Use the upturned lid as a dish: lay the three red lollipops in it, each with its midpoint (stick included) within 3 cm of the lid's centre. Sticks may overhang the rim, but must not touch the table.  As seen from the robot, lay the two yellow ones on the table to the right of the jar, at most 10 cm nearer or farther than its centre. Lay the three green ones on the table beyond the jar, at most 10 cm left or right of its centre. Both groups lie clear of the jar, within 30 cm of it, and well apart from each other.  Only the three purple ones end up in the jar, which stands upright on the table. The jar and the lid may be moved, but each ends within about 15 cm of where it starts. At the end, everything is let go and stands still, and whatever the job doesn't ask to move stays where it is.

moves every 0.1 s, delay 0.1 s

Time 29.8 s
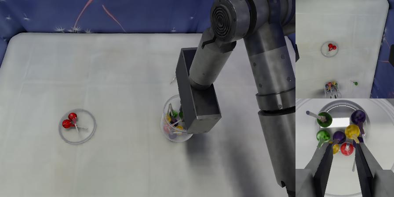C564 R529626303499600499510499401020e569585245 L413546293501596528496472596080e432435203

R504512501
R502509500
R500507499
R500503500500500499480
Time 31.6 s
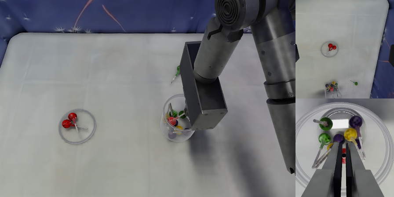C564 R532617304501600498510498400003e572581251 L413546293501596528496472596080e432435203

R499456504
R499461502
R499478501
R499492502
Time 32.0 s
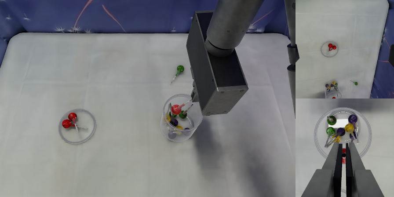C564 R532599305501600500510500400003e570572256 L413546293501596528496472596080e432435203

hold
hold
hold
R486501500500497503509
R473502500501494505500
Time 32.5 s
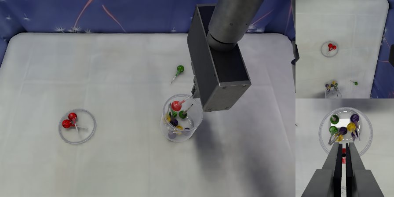C564 R530599305499600499511500401003e569571256 L413546293501596528496472596080e432435203

R460506499502489507500
R450509499503485510500
R444514497505481513500
R443519497506479514500
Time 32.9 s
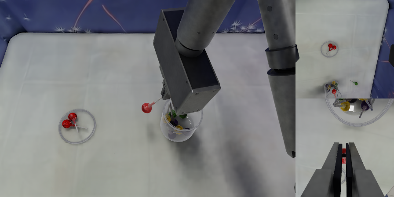C564 R510602305484599503532509406003e564572252 L413546293501596528496472596080e432435203

R445525497507479514500
R446528497509479514500
R450531496510480513500
R451533496510481513500e503519486
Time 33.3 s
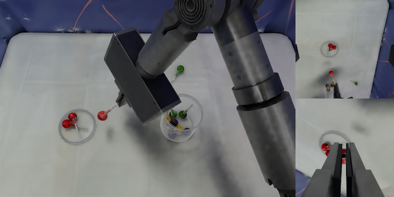C564 R489612305463593507555528421003e562578246 L413546293501596528496472596080e432435203

R457534497509485510500e504515490
R465535497508488507500
R472531498505492505500
R478529496502495503500
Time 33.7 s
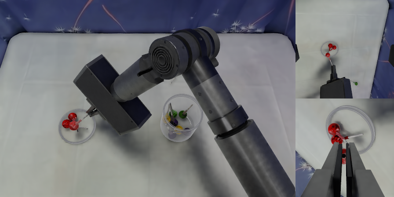C564 R469627304447584509565547440003e562584241 L413546293501596528496472596080e432435203

R487522497
R495518498
R501514505e506498508
R504512511e507495512
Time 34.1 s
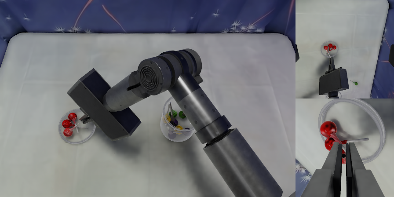C564 R465635302445583507565548442003e562584241 L413546293501596528496472596080e432435203

R506513514
R504511511
R502509509
R501509508
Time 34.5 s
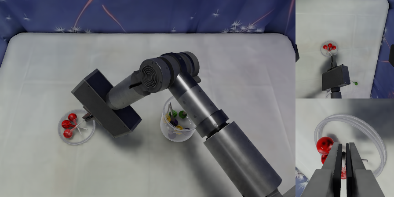C564 R466639307445583508565548442003e563583243 L413546293501596528496472596080e432435203

R500504504500500500514
R500500500500500499511
hold
hold
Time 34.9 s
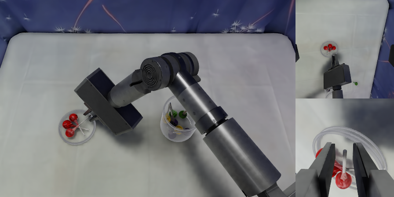C564 R467641309446584508565548441015e562581244 L413546293501596528496472596080e432435203

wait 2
R504491498
R508481495
R519473494500499496525
R529466495500497492525
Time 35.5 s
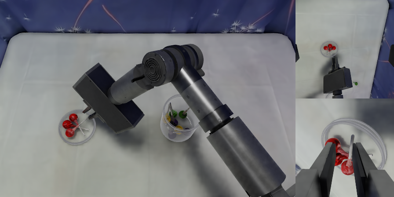C564 R471634307449585507567545442031e564581246 L413546293501596528496472596080e432435203

R541465498500495488508
R550467500500494485500
R554470501499494483500
R556472502499493482500
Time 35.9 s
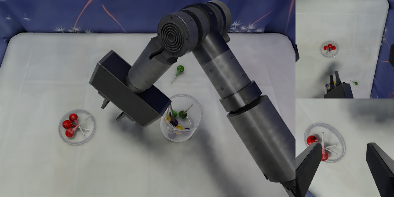C564 R491621305468595502580528448040e569577252 L413546293501596528496472596080e432435203

R557476501498492482500
R557478503498493483500
R554481501498494485500
R550484501498495488500e509494508
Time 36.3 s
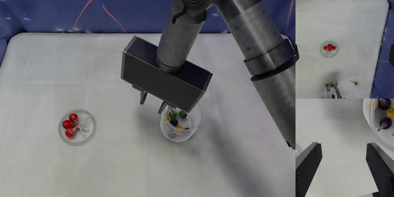C564 R515612305493600496590505457040e573570260 L413546293501596528496472596080e432435203

R540488501499497491500e507499503
R528493498499498495500
R515496499
R505499501
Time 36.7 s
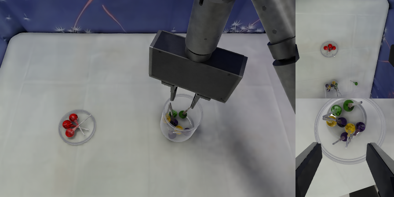C564 R528608306503600496592496460040e576569262 L413546293501596528496472596080e432435203

hold
hold
R496510495496501497474
R493520489493501495474
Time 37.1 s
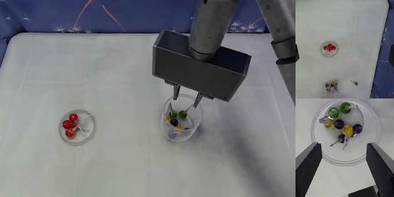C564 R528610305505600493591493460023e576569262 L413546293501596528496472596080e432435203

R493522490494501495490
R496523493495501496500
R498519494497500498500
R499516495
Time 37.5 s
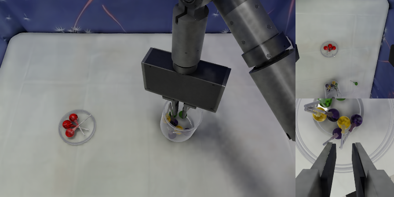C564 R526618302510599486590485460014e572569260 L413546293501596528496472596080e432435203

R500515497
R501516496e497512491
R501516496e497512490
R499517495
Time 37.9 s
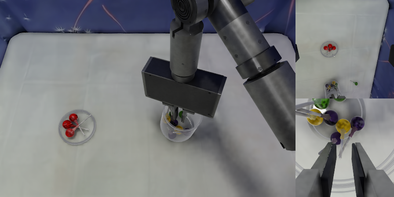C564 R527625301511598486590484460013e572572258 L413546293501596528496472596080e432435203

R501515497
R502513497
R501510497
R501509498
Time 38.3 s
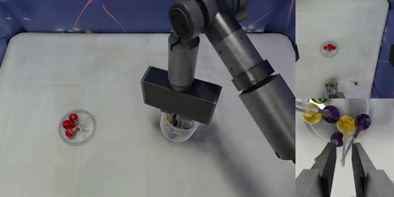C564 R526630299510598486590485460013e572576256 L413546293501596528496472596080e432435203

R498506496
R496504493
R496502495
R498501497
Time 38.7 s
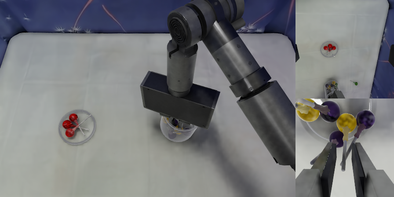C564 R526632298510598486590485460013e572577254 L413546293501596528496472596080e432435203

R499500498500500500494
R499500498500500500494
R499500499500500500492
R500500500500500500494
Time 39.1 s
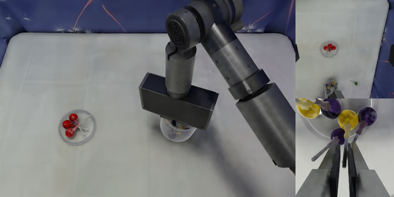C564 R525632297510598486590485460003e572577254 L413546293501596528496472596080e432435203

hold
hold
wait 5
R500492501500500500506
R500484502
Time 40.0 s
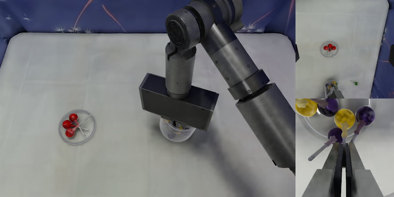C564 R526632297511598486590484460003e571576255 L413546293501596528496472596080e432435203

R500471504
R499461504
R499455505
R499451504
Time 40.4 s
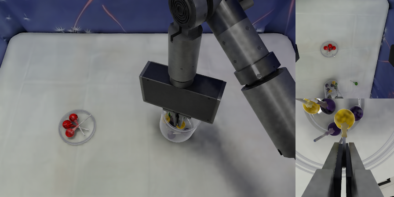C564 R526620298511598485590484460003e570572257 L413546293501596528496472596080e432435203

R499456503
R499463502
R499480502e492491500
R496494500
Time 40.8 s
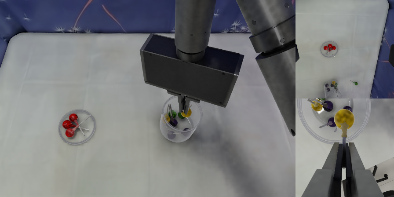C564 R526602299510599486590485460003e568564260 L413546293501596528496472596080e432435203

hold
hold
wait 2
R512498501502499500509
R523497502504498501500
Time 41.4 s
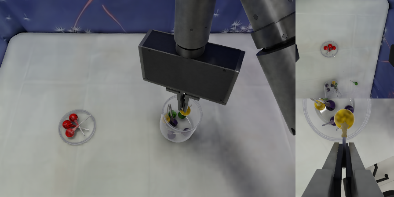C564 R526601299510599488591486461003e570566260 L413546293501596528496472596080e432435203

R536504505507498501500
R545512506509497501500
R547523506512496501500
R549532506514496500500
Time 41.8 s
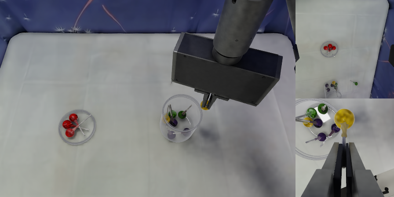C564 R543605301508600502593493465003e582578258 L413546293501596528496472596080e432435203

R546540504514496500500
R543544502513496500500e542549463
R536543500510496499500e533541463
R529542499508497499500
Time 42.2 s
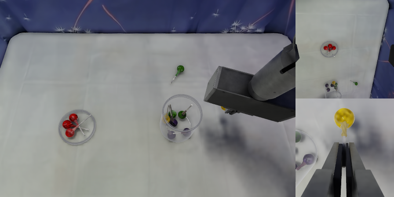C564 R559621304506597522596501471003e599595247 L413546293501596528496472596080e432435203

R523535500506499499500
R517531498503499499500
R510525498
R506519498
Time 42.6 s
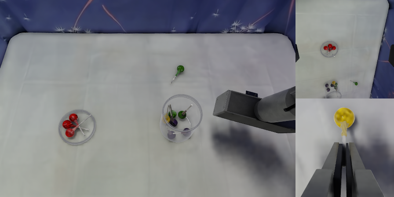C564 R566634305506596529596502473003e608604238 L413546293501596528496472596080e432435203

R501515494
R498513489
R497513489
R498513492e496508486
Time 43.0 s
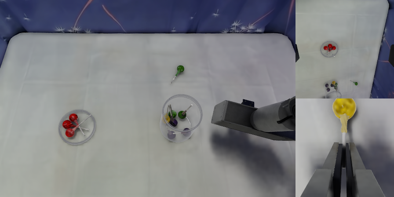C564 R565639302506596529596502474003e609607233 L413546293501596528496472596080e432435203

R498512494e496507488
R497511493
R499505497500500500514
R500502499500500500511
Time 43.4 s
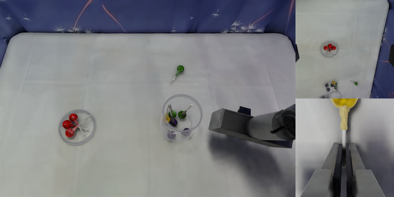C564 R565643300506596529596502473012e609609230 L413546293501596528496472596080e432435203

hold
hold
hold
hold
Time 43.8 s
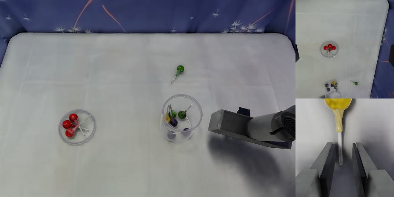C564 R565643300506596529596502473015e609609230 L413546293501596528496472596080e432435203

hold
R500489500
R499479500500501501500
R492467502498505502525
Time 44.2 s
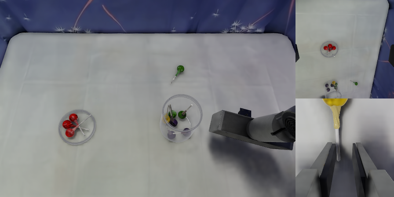C564 R565640299506596528596501473015e607607232 L413546293501596528496472596080e432435203

R486457504495508504525
R472452507494510505508
R464452508492513505500
R454455509492514506500e446462530
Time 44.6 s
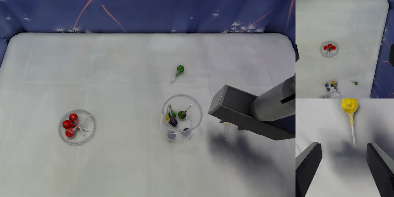C564 R556623300505599516590503457040e594597243 L413546293501596528496472596080e432435203

R450460509491514506500e445459524
R447470507491512505500
R449478507493509503500
R460486505495506502500
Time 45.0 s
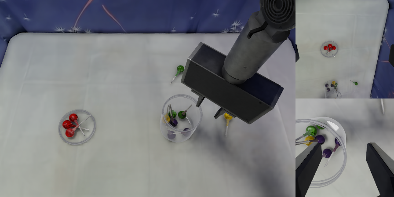C564 R537610303502600503579500439040e575583251 L413546293501596528496472596080e432435203

R470493504497504501500
R484496502
R495498500
hold
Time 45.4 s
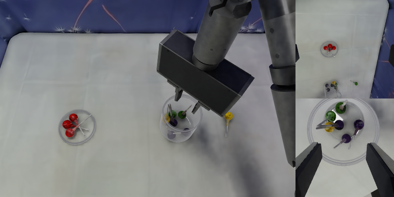C564 R528608304501600500577500436040e568576252 L413546293501596528496472596080e432435203

hold
hold
R506509506501499501476
R512519513502498501476
R511523510502499500492
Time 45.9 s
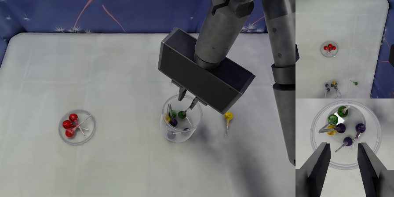C564 R531611307500600503578502437018e570578252 L413546293501596528496472596080e432435203

R507524505
R504521502
R502518501
R502517501e509507499
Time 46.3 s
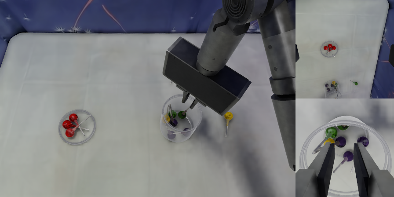C564 R532619309500600504578503437017e573582251 L413546293501596528496472596080e432435203

R502516500e510507500
R503516501
R501516500
R500516500
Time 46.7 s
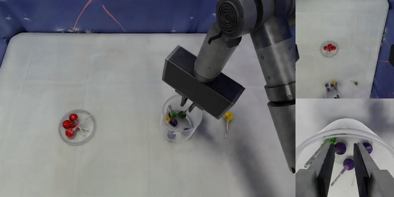C564 R532626310500600504578503438017e575584250 L413546293501596528496472596080e432435203

R501516500
R501516499
R501514499
R500511500e508503501
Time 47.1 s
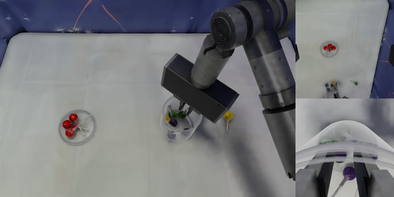C564 R532632310500600504578503437017e576586249 L413546293501596528496472596080e432435203

R500508500e508502502
R504504503
R505501504
R504500503
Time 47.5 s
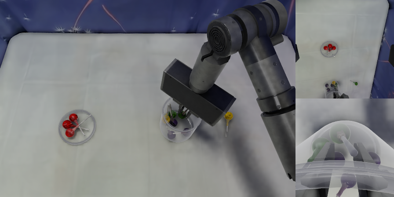C564 R533635310500600503578502437017e578587249 L413546293501596528496472596080e432435203

R502500503
R502500502500499500491
R502500502500499500491
R501500501500500500491
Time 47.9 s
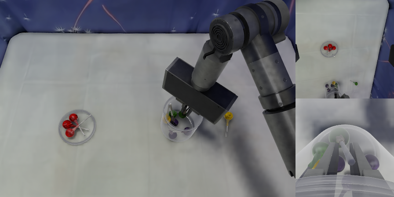C564 R534635311500600503578502438007e579587249 L413546293501596528496472596080e432435203

R500500500500500500493e505500503
Re505500502
R502500501
hold
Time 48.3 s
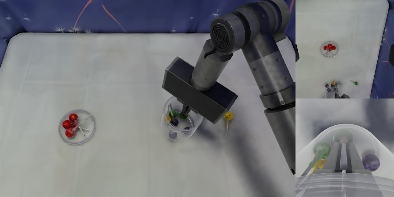C564 R534635311500600503578502438002e579587250 L413546293501596528496472596080e432435203

R494499495
R489499490
R492500493
R497501497
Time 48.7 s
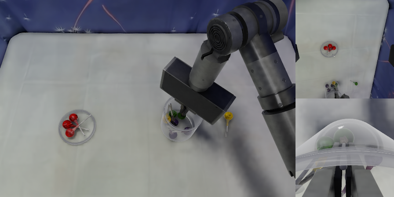C564 R531634309499600504579503438002e579587250 L413546293501596528496472596080e432435203

R500501499500500500514
R500501500500500500507
R505501505
R511500510e512497508
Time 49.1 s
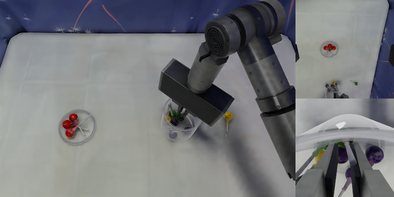C564 R532635309500600503579502438008e579587250 L413546293501596528496472596080e432435203

R508500507e510498507
R505500504
R501500500501500500492
R500500500500500500492
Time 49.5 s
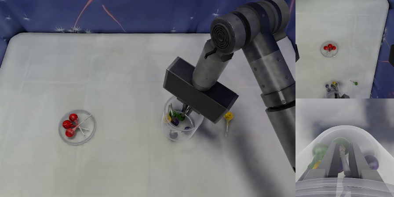C564 R534635311500600504579503438003e581586251 L413546293501596528496472596080e432435203

hold
hold
hold
hold
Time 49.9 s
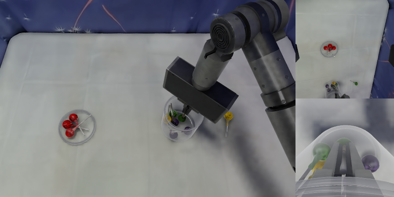C564 R534635311500600503579502438003e581586251 L413546293501596528496472596080e432435203

R499492499500500500506
R499483498
R498469498
R498460498
R498454500
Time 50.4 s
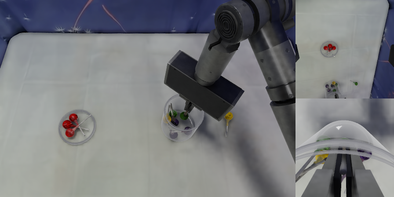C564 R534624310500600503578501438003e580582254 L413546293501596528496472596080e432435203

R498451501
R498456502
R499462502
R499478502
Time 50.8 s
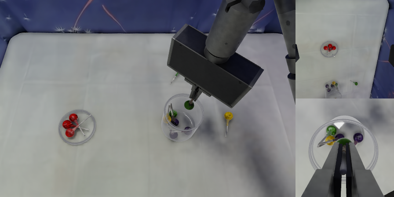C564 R534606309500600503578502438003e578575258 L413546293501596528496472596080e432435203

R499492502e495497500
Re496501497
hold
hold
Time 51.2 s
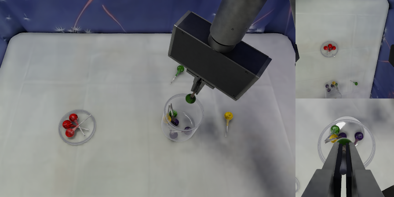C564 R534603310500600504578503438003e577573260 L413546293501596528496472596080e432435203

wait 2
R499500513499503505509
R497499525498506510500
R497511534495511518500
R497523539493514524500
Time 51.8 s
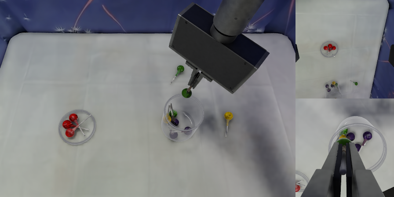C564 R532605317489599501574509433003e578572261 L413546293501596528496472596080e432435203

R500534533490516527500
R499543526487517529500
R501548518485515528500
R502548511485512525500
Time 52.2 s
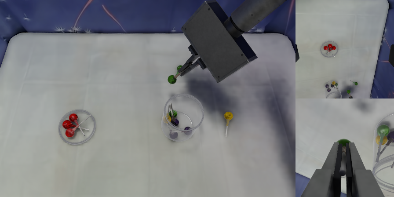C564 R529621332445583492547523415003e588573263 L413546293501596528496472596080e432435203

R501542507488509518500
R502535503491506512500
R501526500495503506500
R502517500
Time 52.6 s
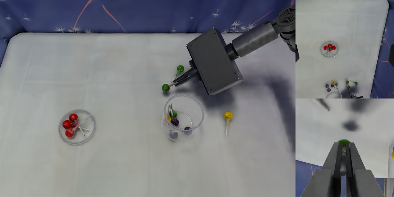C564 R529638333429570487534518408003e596571266 L413546293501596528496472596080e432435203

R504514502
R508512504
R507505504500500500514
R504497502500500500510
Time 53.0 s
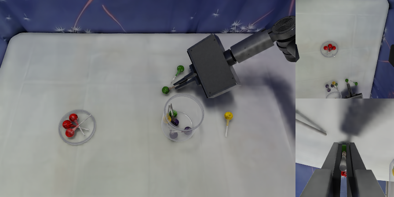C564 R530642335429569488534519408008e599565269 L413546293501596528496472596080e432435203

R501498501
hold
hold
hold
